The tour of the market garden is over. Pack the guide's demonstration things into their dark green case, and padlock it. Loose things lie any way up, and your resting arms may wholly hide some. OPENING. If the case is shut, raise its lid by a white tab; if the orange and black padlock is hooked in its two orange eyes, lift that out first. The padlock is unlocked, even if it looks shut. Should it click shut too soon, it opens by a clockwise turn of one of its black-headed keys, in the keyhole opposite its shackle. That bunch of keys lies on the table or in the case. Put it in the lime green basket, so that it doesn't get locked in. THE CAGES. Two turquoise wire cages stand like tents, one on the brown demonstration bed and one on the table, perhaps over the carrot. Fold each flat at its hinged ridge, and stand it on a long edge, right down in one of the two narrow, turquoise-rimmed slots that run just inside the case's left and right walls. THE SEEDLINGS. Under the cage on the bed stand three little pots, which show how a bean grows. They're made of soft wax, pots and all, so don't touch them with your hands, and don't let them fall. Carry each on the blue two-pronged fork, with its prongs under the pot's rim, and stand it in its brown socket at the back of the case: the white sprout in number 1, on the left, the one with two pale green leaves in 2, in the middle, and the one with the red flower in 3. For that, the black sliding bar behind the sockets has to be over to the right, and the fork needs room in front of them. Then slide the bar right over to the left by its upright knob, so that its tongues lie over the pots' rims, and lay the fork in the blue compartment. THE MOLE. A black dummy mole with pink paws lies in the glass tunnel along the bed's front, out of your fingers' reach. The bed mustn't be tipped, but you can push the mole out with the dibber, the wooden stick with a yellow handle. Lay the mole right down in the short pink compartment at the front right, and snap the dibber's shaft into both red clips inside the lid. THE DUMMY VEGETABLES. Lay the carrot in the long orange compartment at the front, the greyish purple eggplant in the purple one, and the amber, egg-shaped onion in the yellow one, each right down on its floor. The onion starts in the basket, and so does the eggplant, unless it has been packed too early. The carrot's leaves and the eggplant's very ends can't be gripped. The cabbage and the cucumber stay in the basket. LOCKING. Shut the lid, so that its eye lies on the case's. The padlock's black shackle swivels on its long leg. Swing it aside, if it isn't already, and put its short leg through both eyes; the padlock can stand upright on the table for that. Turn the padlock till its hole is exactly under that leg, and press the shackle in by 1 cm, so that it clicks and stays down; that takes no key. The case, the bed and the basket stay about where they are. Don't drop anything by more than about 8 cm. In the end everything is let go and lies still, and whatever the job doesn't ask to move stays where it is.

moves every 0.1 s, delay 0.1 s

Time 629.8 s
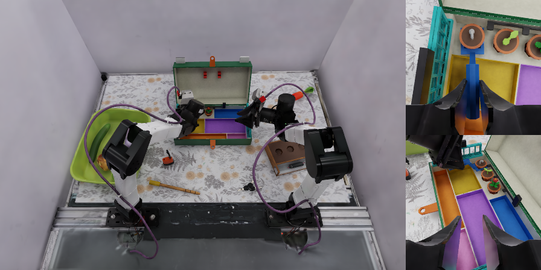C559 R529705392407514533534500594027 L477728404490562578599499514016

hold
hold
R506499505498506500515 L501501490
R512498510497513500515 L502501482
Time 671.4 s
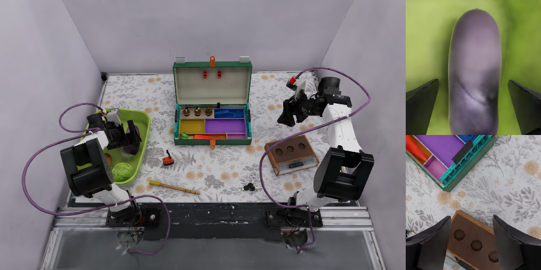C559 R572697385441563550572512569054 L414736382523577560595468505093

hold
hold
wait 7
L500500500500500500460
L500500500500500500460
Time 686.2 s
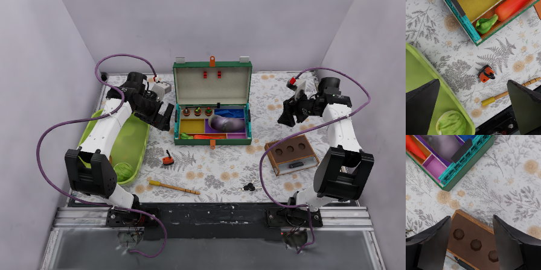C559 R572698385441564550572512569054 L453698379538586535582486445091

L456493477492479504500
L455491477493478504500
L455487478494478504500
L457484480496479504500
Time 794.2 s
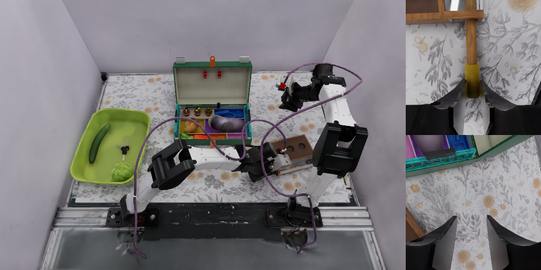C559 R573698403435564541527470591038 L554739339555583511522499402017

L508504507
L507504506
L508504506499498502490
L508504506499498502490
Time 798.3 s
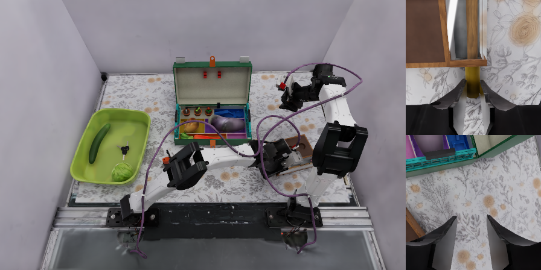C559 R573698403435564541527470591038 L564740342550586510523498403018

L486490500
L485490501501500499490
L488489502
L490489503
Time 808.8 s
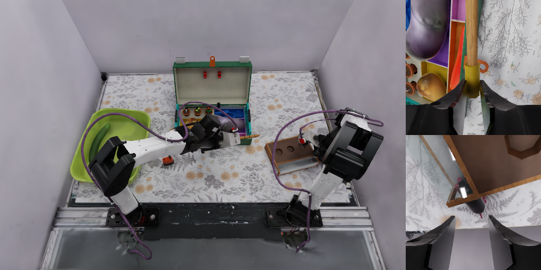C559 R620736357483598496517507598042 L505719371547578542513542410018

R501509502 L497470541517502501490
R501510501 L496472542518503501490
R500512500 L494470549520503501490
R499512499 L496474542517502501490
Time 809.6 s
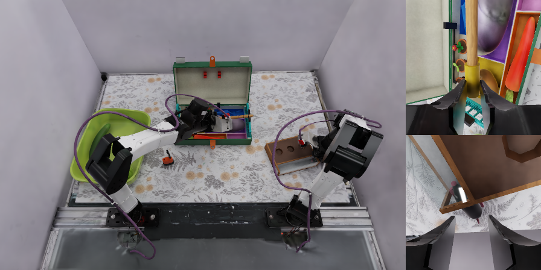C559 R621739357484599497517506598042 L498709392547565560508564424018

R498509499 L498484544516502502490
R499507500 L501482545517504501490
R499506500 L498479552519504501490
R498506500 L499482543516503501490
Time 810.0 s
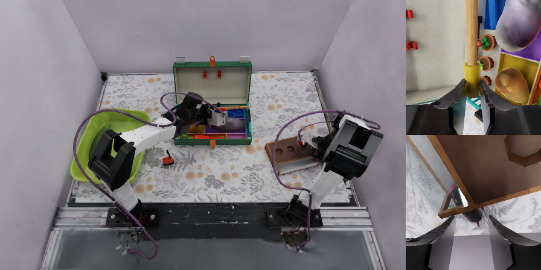C559 R621740357484599497517506598042 L495706403547558567505574433018

R498505499 L500481542516503501490
R498505499 L502480543517505501490
R498503499 L499478550519505501490
L499482542516503500490
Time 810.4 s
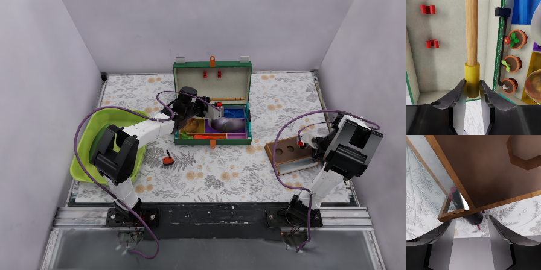C559 R620741357483598497517506598042 L492703414547550573502582443018

L500483537515503500490
L504482533514504500490
L506482530513504500490
L503485529511503500490
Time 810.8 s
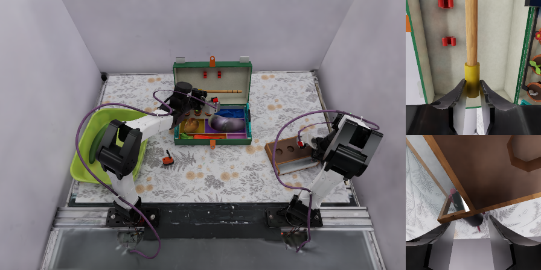C559 R620741357483598497517506598042 L489702422548543576500587451018

L502490529509502500490
L504493530508502500490
L504495530507502499490
L504496523506501499490
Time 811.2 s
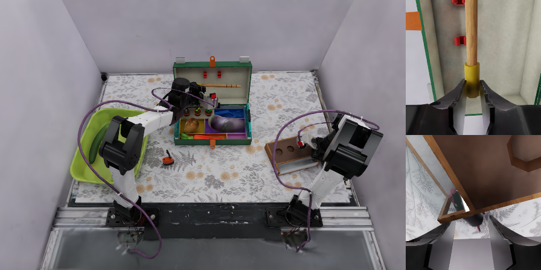C559 R620741357483598497517506598042 L488699430549537579498591458018

L505497520505501499490
L506496518504501499490
L507496519504501499490
L505499519503501499490
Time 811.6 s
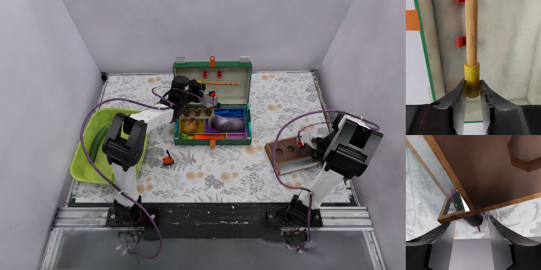C559 R620741357483598497517506598042 L488700434550536579498592460018

L504501518
L504502518
L505501517
L505499514
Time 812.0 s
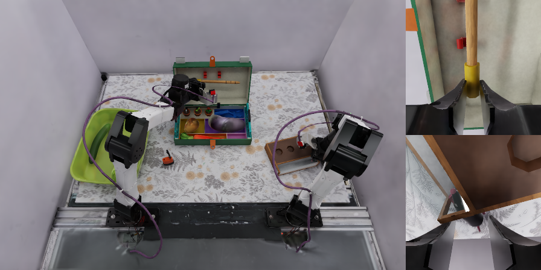C559 R620741357483598497517506598042 L488701437550536579497592460018

L505498512
L505497510
L505497509
L504498509
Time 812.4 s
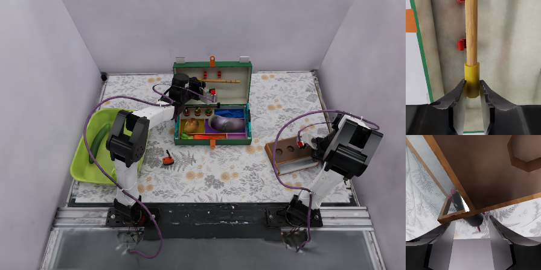C559 R620741357483598497517506598042 L489701438550535579497592461018

L504499509
L503500507
L502499505
L501498502
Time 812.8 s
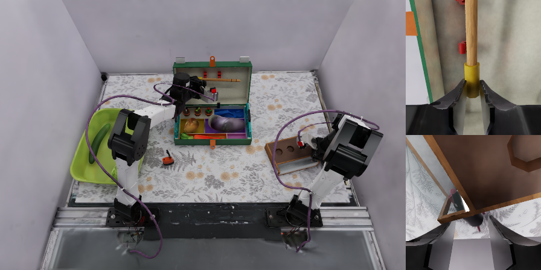C559 R620741357483598497517506598042 L489701440551534579498592461018

L500497501
L500498500
hold
hold
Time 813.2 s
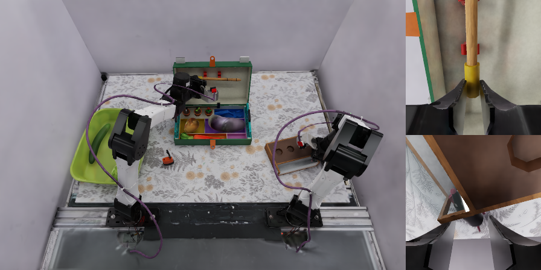C559 R620741357483598497517506598042 L490701440551533579498593462018

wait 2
L499502502500497501490
L499504504500493502490
L499504505500493502490
L499504504499494502490
L500504501499496501490
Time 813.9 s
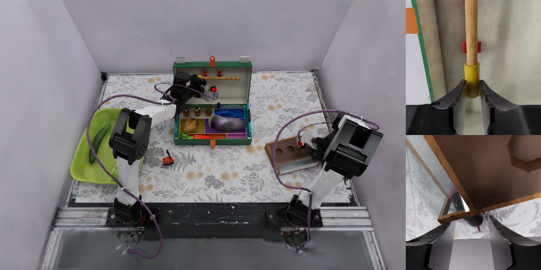C559 R620741357483598497517506598042 L489701441548533581499593463018

L501502499499497501490
L502504500499497501490
L502505502499497501490
L503506504499497501490
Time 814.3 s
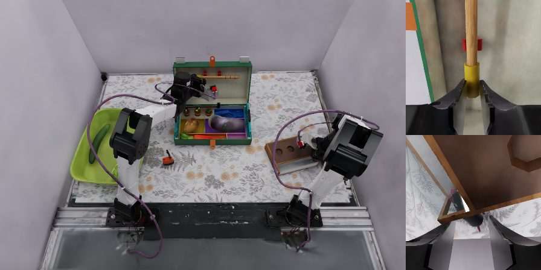C559 R620741357483598497517506598042 L488701442546533582499593463018

L503507506
L504507504
L504505502
L503504499
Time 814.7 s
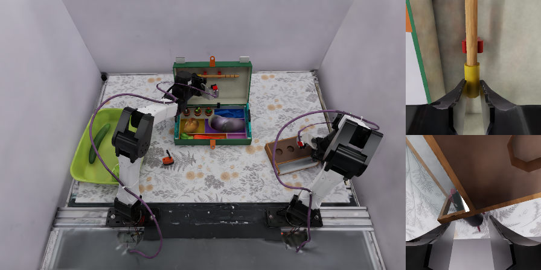C559 R620741357483598497517506598042 L488702444545533583499593464018

L502504499
L502503499
L502503499
L502503499
L502504499
L502504499
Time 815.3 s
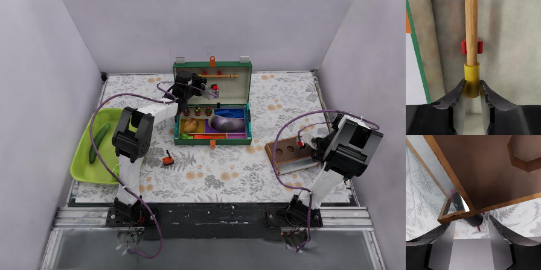C559 R620741357483598497517506598042 L488702444544533583499593463018

L501504499
L501504499
L501503499
L500503499
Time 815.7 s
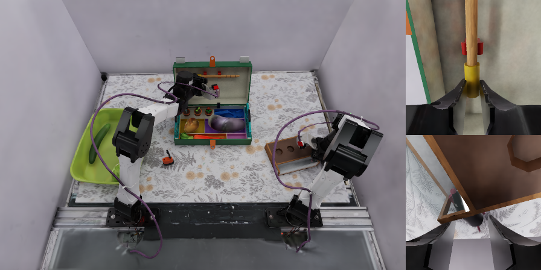C559 R620741357483598497517506598042 L489702444544533584499593463018

L500503499
L500503499
L500503499
L500503499
L500503499
L500503499
L500503499
L500503499
L501504502
L501506505
L501506507
L501507509
L499505507
L498505507
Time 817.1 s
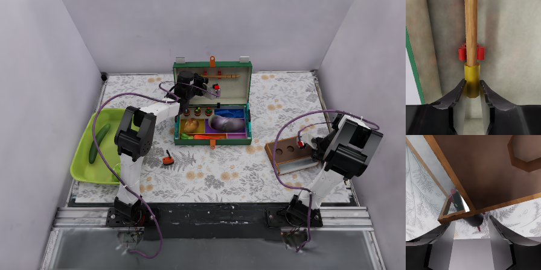C559 R620741357483598497517506598042 L490703446544533583499593463017

L497505507
L497505506
L496504505
L495504503
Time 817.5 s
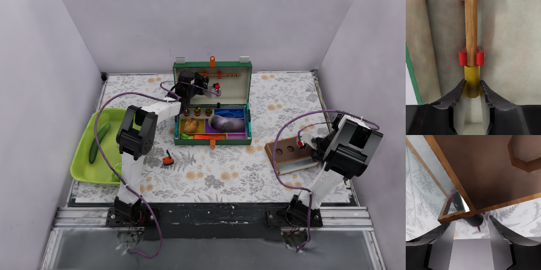C559 R620741357483598497517506598042 L490704447544533584500593464018

L495504503
L495504503
L496504503
L496504503
L496504503
L495504503
L496504503
L496504503
L496504503
L495504503
L497504502
L498504502
L498504502
L497504502
L497504502
L498504502
L498504502
L498504502
L498504502
L498504502
R500500500500500500495 L498504502
R500500500500500500495 L498504502
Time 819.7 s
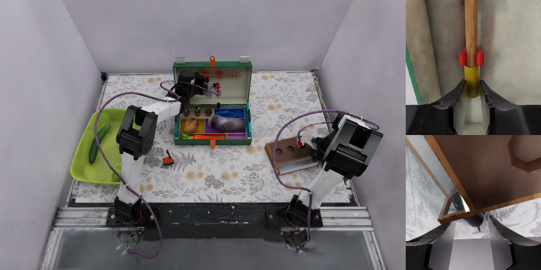C559 R620741357483598497517506598042 L490704447544533583500593463017

R500500500500500500495 L498504502
R500500500500500500493 L498504502
R500500500500500500495 L498504502
R500500501500500500493 L498504502
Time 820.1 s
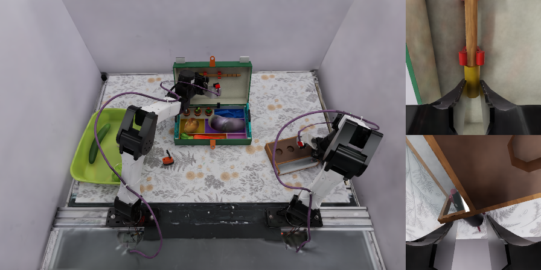C559 R620741357483598497517506598035 L490704447544533583500593463017

R500500500500500500493 L498504502
R500500500500500500495 L498504502
R501500500500500500493 L498504502
R500500500500500500493 L498504502
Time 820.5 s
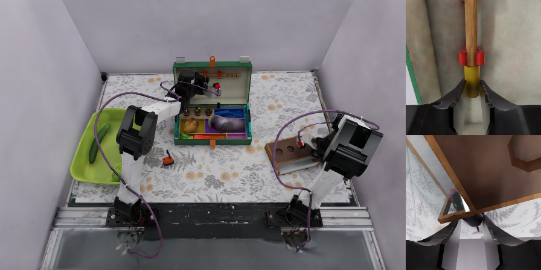C559 R620741357483598497517506598027 L490704447544533583500593463017

R500500500500500500495 L498504502
R500500501500500500493 L498504502
R500500500500500500495 L498504502
R500500500500500500495 L498504502
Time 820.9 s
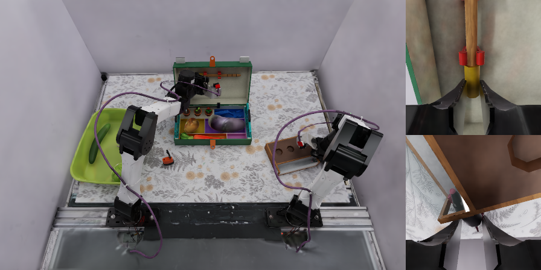C559 R620741357483598497517506598025 L490704447544533583500593463017

R500500500500500500506 L498504502
L498504502
L498504502
L498504502
L498504502
L498504502
L498504502
L498504502
L498504502
L498504502
L498504502
L498504502
L498504502
R502500501 L498504502499501501523
R503499501 L498504502499501501523
R505498502 L498504502499501501522
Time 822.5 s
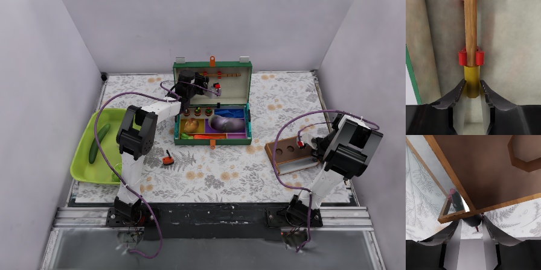C559 R620741357483598497517506598025 L491705447544534583499593462028

R508498503500501500500 L498497501
R512497504500503500500 L498490500
R517497506501505500500 L497491500
R520497507501506500500 L498491500
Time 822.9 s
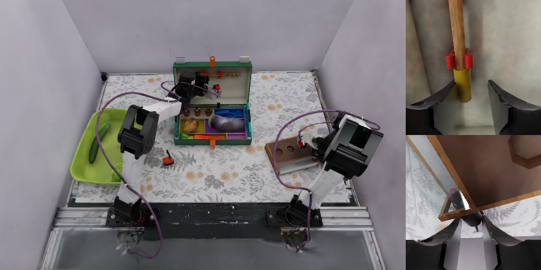C559 R621741357482598496517507598025 L491707448544536582498592461040

R520498507501506500500 L498491500
R514499506500504500500 L496488489
R509499505 L494484479
R505500503 L492481470
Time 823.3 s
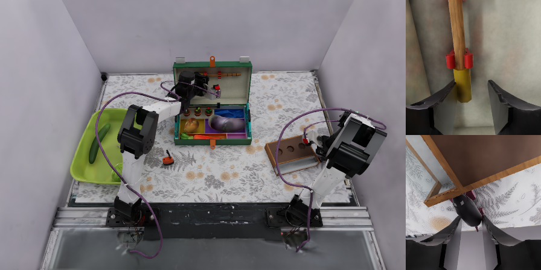C559 R626740358483598497521506598025 L490707447545536582498592461040

R505499503 L493480467
R505499504 L495482471
R505499504 L498487478
R505500504 L499490482
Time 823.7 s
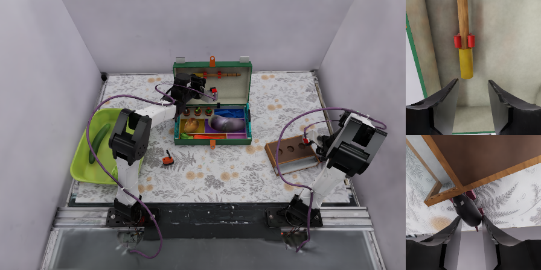C559 R626740358482598497521507597025 L487702440545536582497592461040

R503500502 L501490483
L501490483
L502488483
L503487483
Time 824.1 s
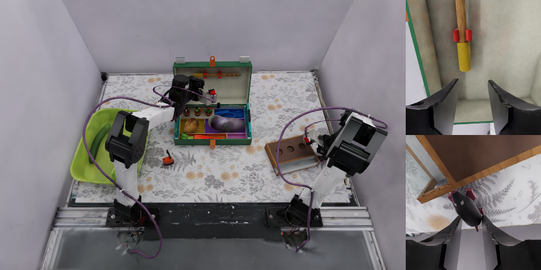C559 R627740359482598497522507597025 L486702437545537582497592460040

L503488483
L503490483
L503492486
L503493490
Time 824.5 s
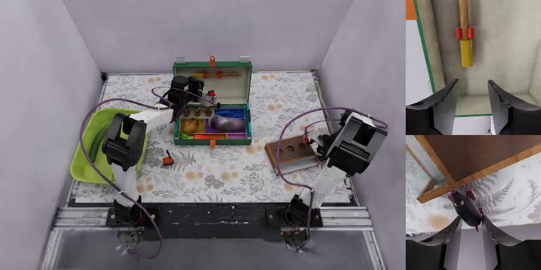C559 R627740359482598497523507597025 L485700434545536582497592461040

L503494492
L503495492
L503495492
L503495492
L504494494
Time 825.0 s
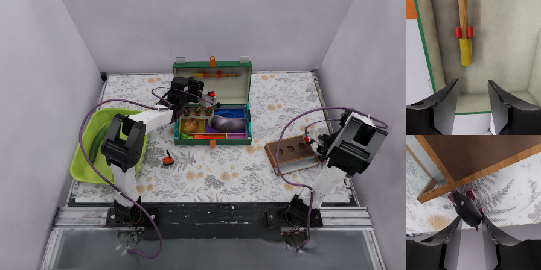C559 R627740359482598497523507597025 L485700433545537582497592461040

L503492497502499498500
L501494500502499498500
L499496501
L499498502
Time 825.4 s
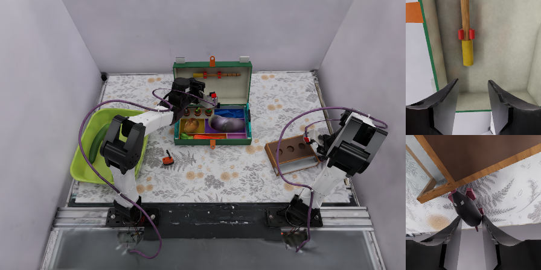C559 R627740359482598497523507597025 L486698431544536582497592461040

hold
hold
hold
hold
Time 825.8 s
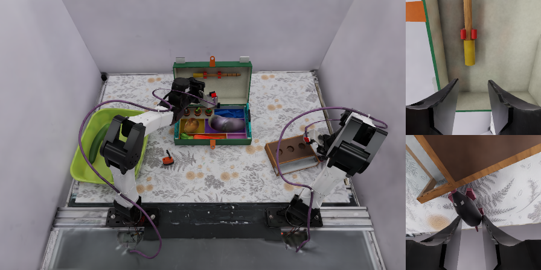C559 R627740359482598497523507597025 L486698431544535583498593462040

hold
R501501500500505498500
R502501500500510495500
R503501501500516492500
R504501501500520489500
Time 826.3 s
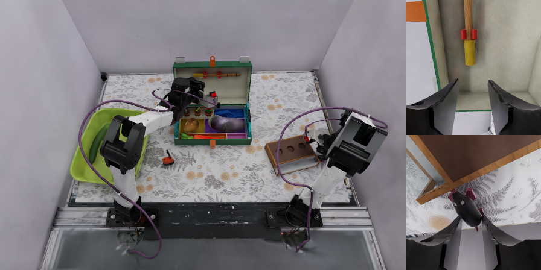C559 R627740359483599498528507596025 L486698431544534583498593462040

R505501499499521488500
R504501499499520487500
R503498500500514489500
R503498500500508491500
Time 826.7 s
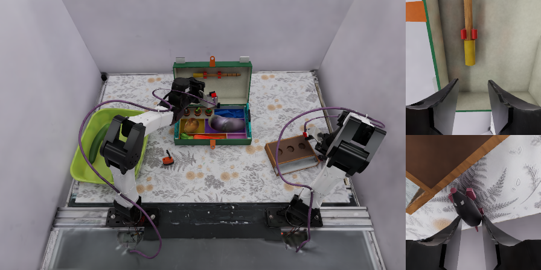C559 R628741359489599499544506589025 L486698431544534583498593462040

R502497500501504493500
R502497500501502494500
R501497500501501495500
R500497500501500495500
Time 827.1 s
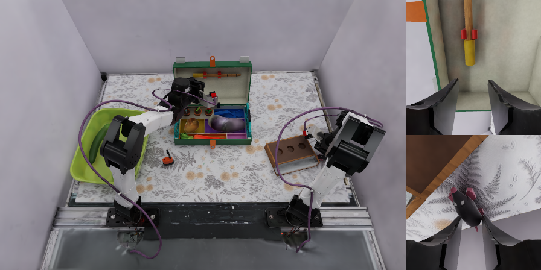C559 R629742359493600499552505585025 L486698431544534583498593462040

R500497500501502495500
R501498501501504495500
R504499502500509493500
R505502502500513492500
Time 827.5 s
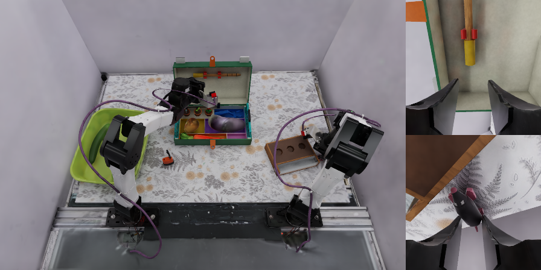C559 R628741359497600499554502584025 L486698431544534583498593462040

R504502501500511494500
R503502500500508496500
R502502500500505498500
R502502500
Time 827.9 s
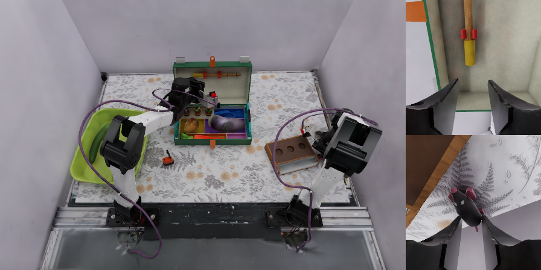C559 R629741359502600499561499579025 L486698431544534583498593462040

R501502500499501499518
R501502500499500500518
R500502500499500500515
hold
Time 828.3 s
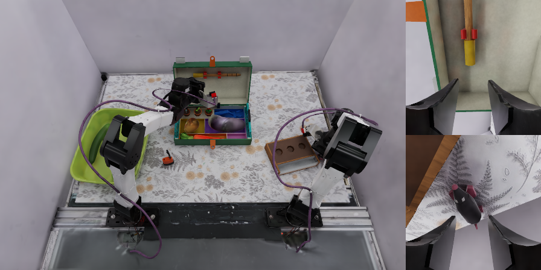C559 R629741359503600499563499578042 L486698431544534583498593462040

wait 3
R499502501500493501500
R498503501500486502500
R496503502501479502500
R495503501501473503500
R494502502501472503500
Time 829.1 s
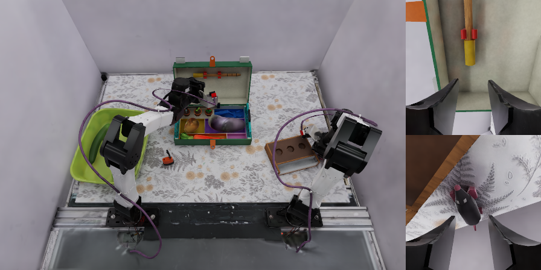C559 R629742359503600498555500584042 L486698431544534583498593462040

R494499505503472503500
R495496507504479502500
R496494506504486502500
R497494505504492502500
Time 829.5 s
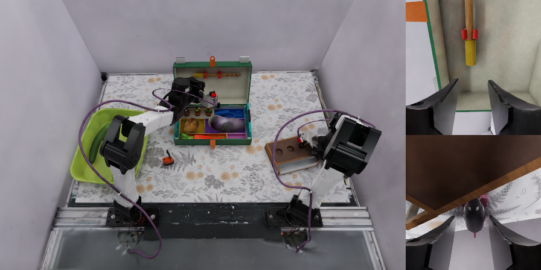C559 R628744359501600498536502593042 L486698431544534583498593462040

R497495504504495502500
R497495504504496501500
R497494503503497501500
R498495502503498501500
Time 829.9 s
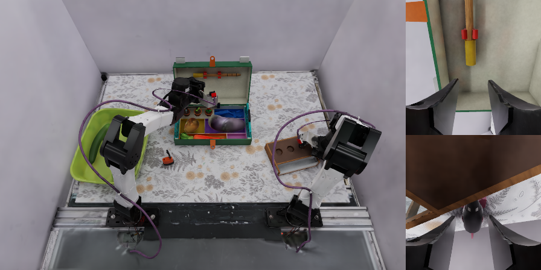C559 R628743359500600499532501595042 L486698431544534583498593462040

R499496502
hold
hold
R500501498
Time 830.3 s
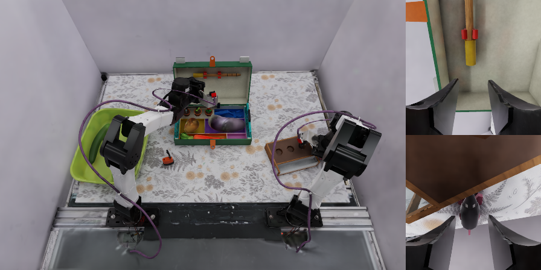C559 R627742361500600502530498595042 L486698431544534583498593462040

R500501498
R500501498
R500501498
R500501498
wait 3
R500501499499500500460
R500501499499500500460
R500500499499500500471
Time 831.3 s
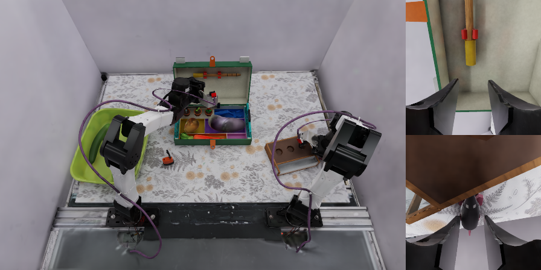C559 R627742360500600502530498595026 L486698431544534583498593462040

R500501499499500500480
R500501499499500500480
R500501499499500500480
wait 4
R502494499 L487501493
R503488500 L473501486
R503488500 L473501485
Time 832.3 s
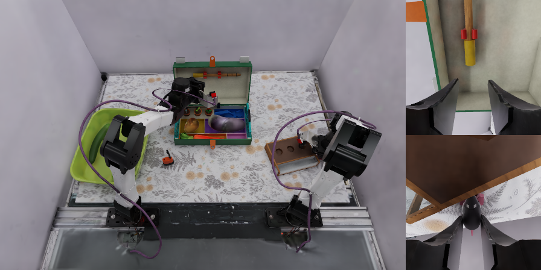C559 R627742360499600502530499595021 L486698431544534583498593462040

R505482505 L464495481
R507479507503500498490 L464483480504501498500
R507476507503500498490 L463482476505502498500
R507470507504500497490 L461483476505503498500
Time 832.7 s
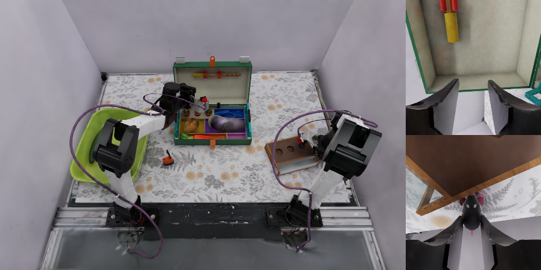C559 R626740359497600498530503595021 L475703426541539582497591458040

R507464507504500497490 L461484476505503498500
R507461506504500497490 L464488476504504498500
R500457507504499497490 L464490475504504498500
R492456507503498498490 L464490475504504499500
